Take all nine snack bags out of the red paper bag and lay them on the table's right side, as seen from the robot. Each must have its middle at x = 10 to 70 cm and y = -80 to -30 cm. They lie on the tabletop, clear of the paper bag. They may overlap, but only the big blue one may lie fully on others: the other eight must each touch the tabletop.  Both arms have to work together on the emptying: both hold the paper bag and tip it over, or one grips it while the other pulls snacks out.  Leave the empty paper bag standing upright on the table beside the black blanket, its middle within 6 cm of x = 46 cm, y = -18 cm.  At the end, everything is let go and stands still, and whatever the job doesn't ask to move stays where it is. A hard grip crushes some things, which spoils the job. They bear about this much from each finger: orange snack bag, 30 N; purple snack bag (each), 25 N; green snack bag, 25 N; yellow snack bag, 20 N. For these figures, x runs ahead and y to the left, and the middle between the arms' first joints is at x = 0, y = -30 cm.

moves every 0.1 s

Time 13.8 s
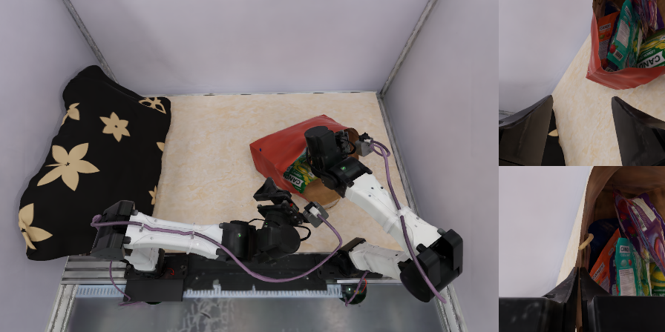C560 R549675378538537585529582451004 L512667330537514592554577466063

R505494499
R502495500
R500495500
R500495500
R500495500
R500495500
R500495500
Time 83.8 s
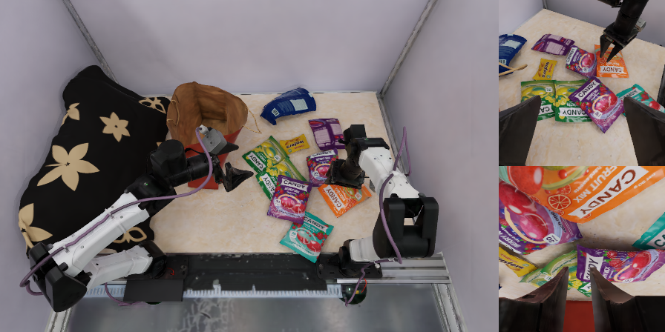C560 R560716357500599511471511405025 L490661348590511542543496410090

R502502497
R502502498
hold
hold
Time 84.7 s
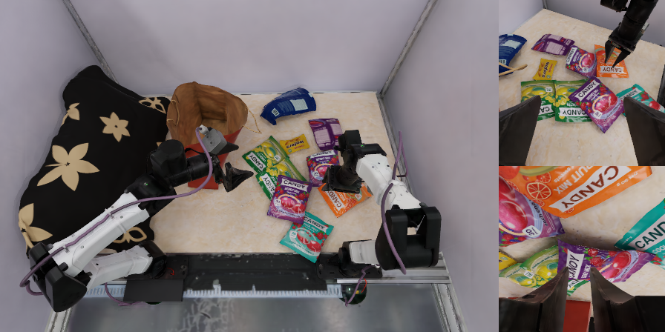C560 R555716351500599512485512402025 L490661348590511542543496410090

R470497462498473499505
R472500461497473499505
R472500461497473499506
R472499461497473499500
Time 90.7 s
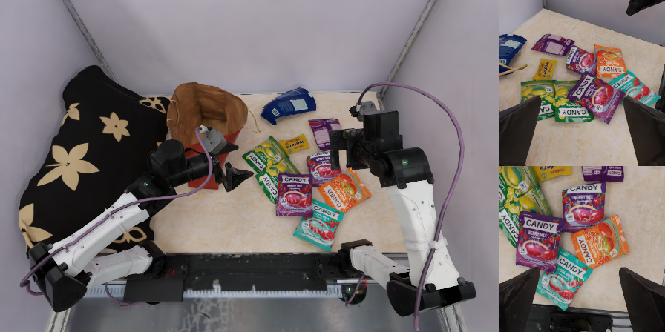C560 R560668352493571570600499510090 L490661348590511542543496410090

R491482517509496503500
R491482517509497504500
R492483515508497504500
R494487511506498503500
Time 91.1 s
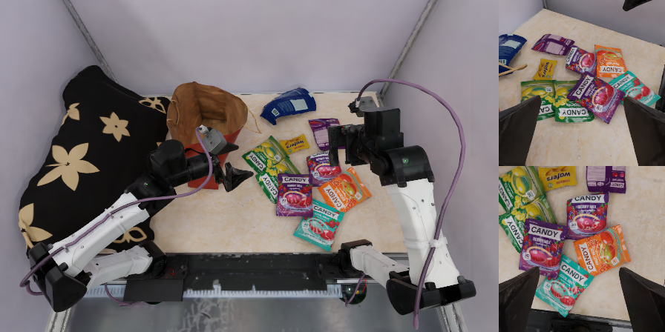C560 R558664355490567574599501513090 L490661348590511542543496410090

R496492507504499502500
R499498503
hold
R501502499
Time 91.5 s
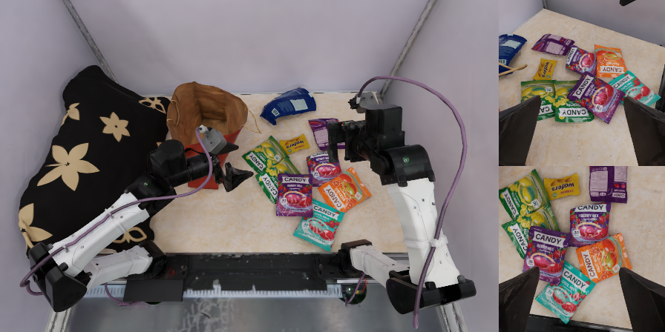C560 R557662357488564576599502514090 L490661348590511542543496410090

R501503498
R501503498
R501503498
R501503498
R501502498
R501502498
R501502498
R499517495493500499482
R498532492488499498482
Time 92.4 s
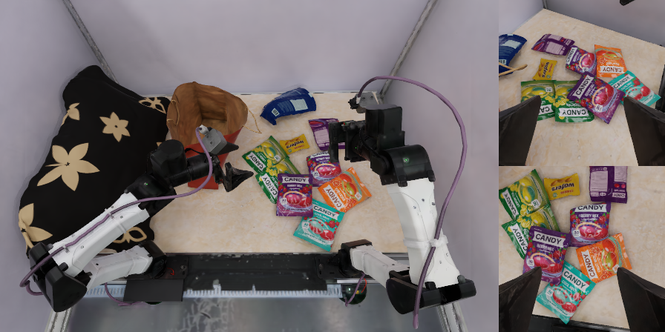C560 R557663357488565575599502514079 L490661348590511542543496410090

R497546490483498497487
R496554488479497497481
R494555487478496497481
R493553486479496498487
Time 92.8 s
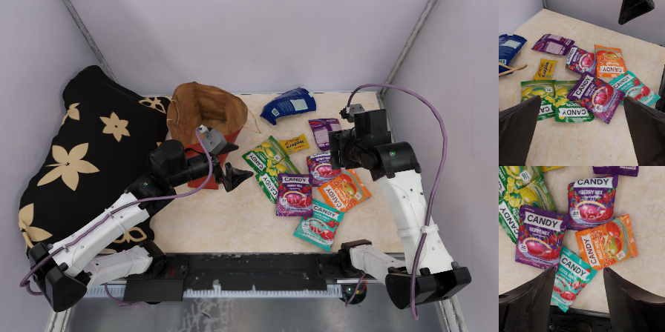C560 R557677355490577563599501515055 L490661348590511542543496410090

R492552485479495498480
R491552484479495498481
R491551485480495498487
R491551484479495498481
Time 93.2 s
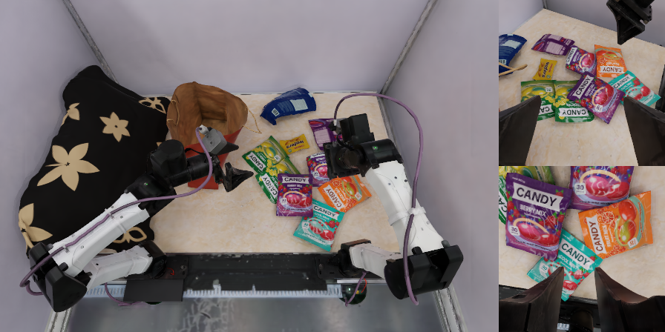C560 R555693351490588546598502517033 L490661348590511542543496410090

R492550485480495498482
R492548487481495498487
R492549487482495499481
R492549488484495499482
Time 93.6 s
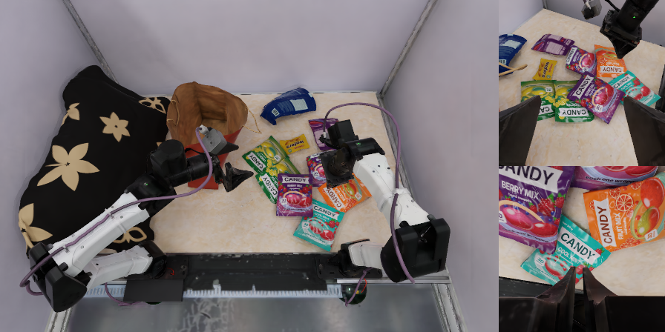C560 R554707348491596528598504519005 L490661348590511542543496410090

R492544490486495499490
R493544492489495500500
R493544494492496500500
R495536494495496500500
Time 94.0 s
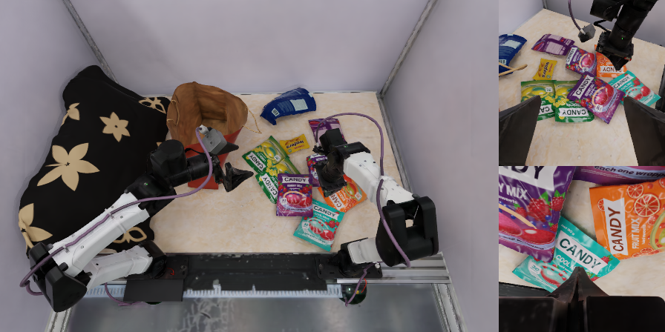C560 R553721346492598517598505520000 L490661348590511542543496410090

R495537496497496501500
R495539499499497501500
R496532498499497501500
R497521497498497501500
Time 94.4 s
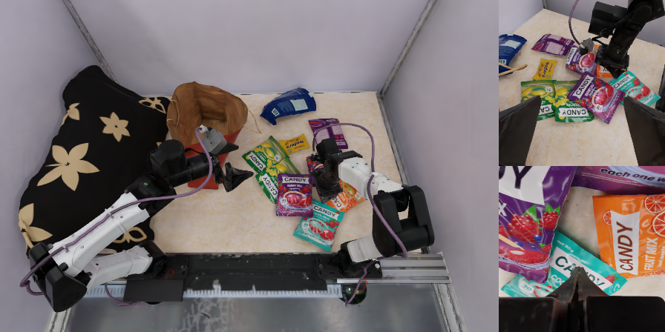C560 R553731345492599515598505521000 L490661348590511542543496410090

R484509496
R472506493
R462507486
R461509483497501500500
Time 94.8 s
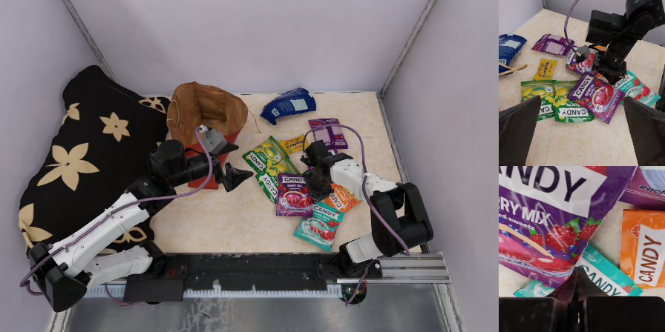C560 R544732345489598517596506527000 L490661348590511542543496410090

R464509483497503499500
R464510484497505498500
R464510486497505498500
R464509488498505498500
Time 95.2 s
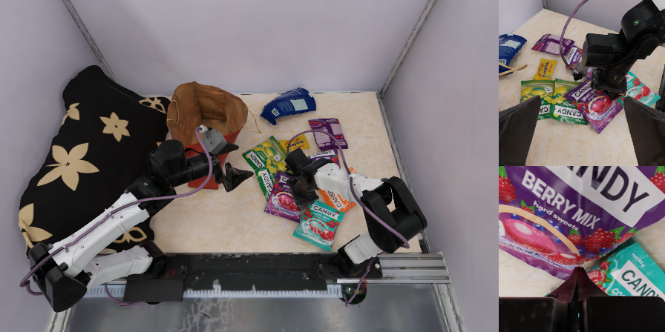C560 R532735339488598513596508528000 L490661348590511542543496410090

R476504494500505498500
R486499501501505499500
R500477505502505499500
R509455507503504498500
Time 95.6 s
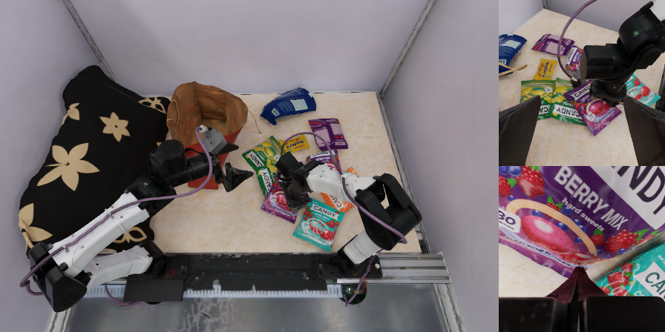C560 R527734339488598514596508526000 L490661348590511542543496410090

R517436509506504499514
R526426509509504499509
R536428506512504497524
R540434504513503495514
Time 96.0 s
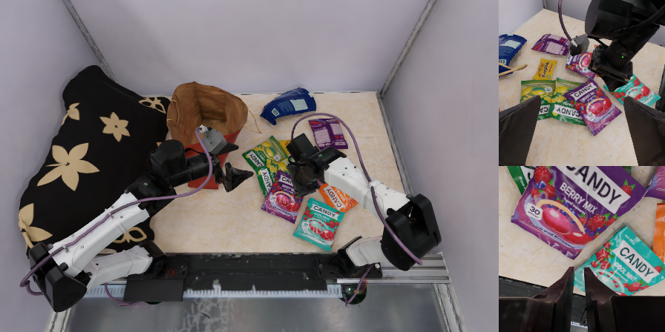C560 R531712345484594529597510521018 L490661348590511542543496410090

R542438504515503495528
R543439507517503495518
R543438510519503496529
R542437511520503496517
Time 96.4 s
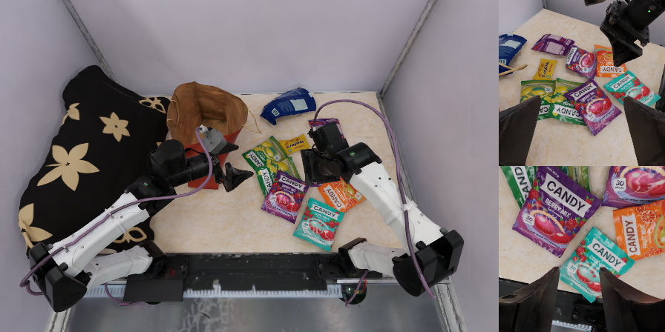C560 R541692349485586548598508517051 L490661348590511542543496410090

R540437512520503496528
R538437513520502496517
R537437513521502497529
R536437514521502498518
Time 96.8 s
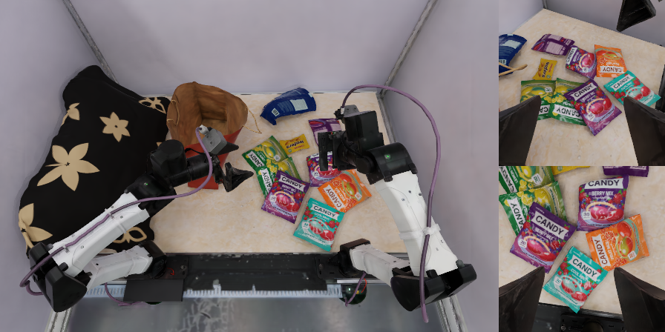C560 R553672355489573568599504512084 L490661348590511542543496410090

R524457508514500498512
R510475503508497498500
R499492500503495498500
R497497500501496499500
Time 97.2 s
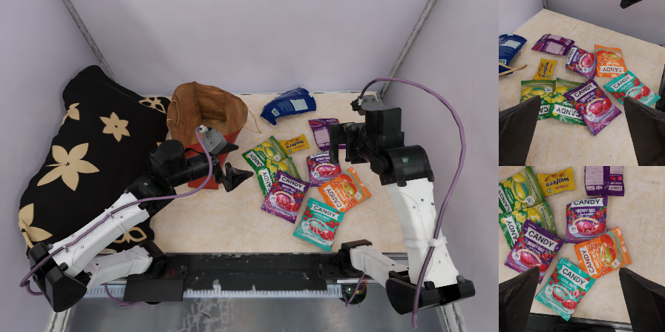C560 R559664356491566574599502510090 L490661348590511542543496410090

R497497500501497499500
R497497500
R498497500
R498497500
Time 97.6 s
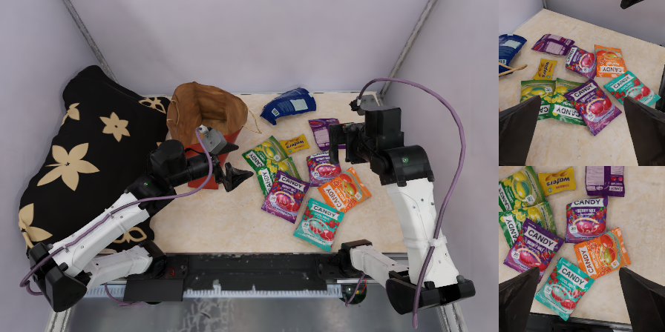C560 R558664356491566574599501512090 L490661348590511542543496410090

R498497500
R498497500
R499498500
hold
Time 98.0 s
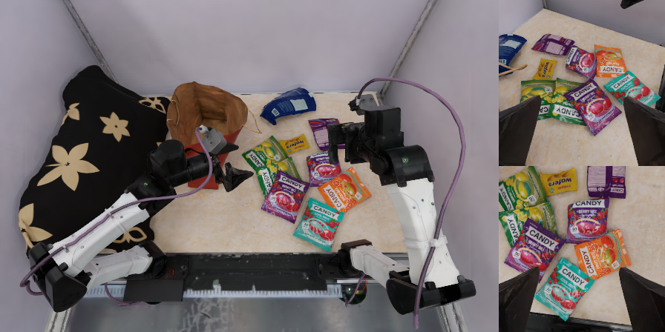C560 R558664356490566574599501513090 L490661348590511542543496410090

hold
hold
hold
hold
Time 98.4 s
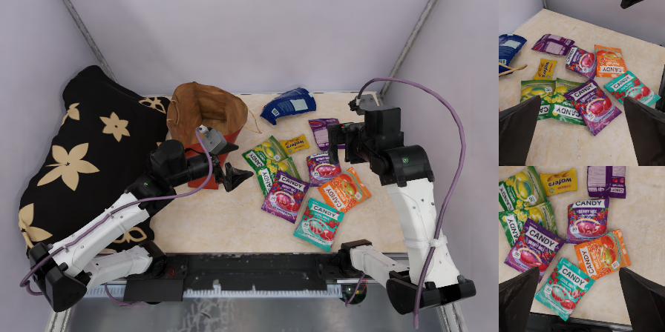C560 R558664356490566574599501513090 L490661348590511542543496410090

hold
hold
hold
hold
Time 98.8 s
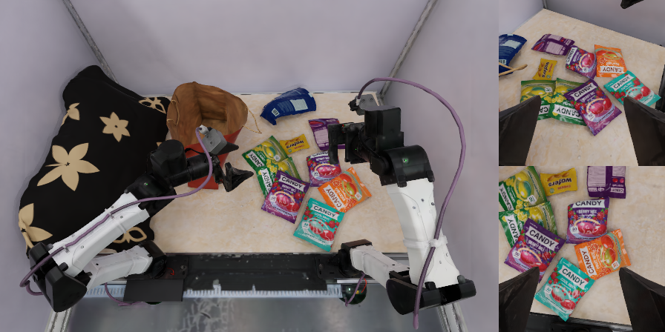C560 R558664356490566575599501513090 L490661348590511542543496410090

hold
hold
hold
hold
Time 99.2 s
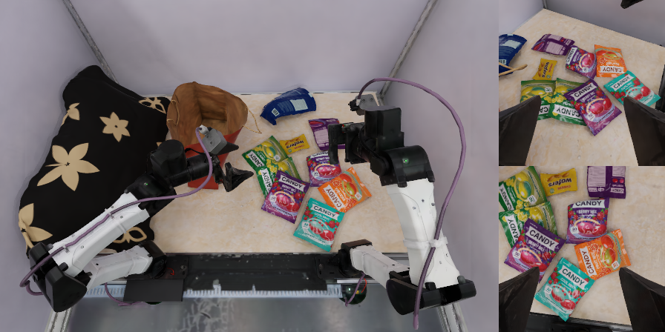C560 R558664356490566575599501513090 L490661348590511542543496410090

done
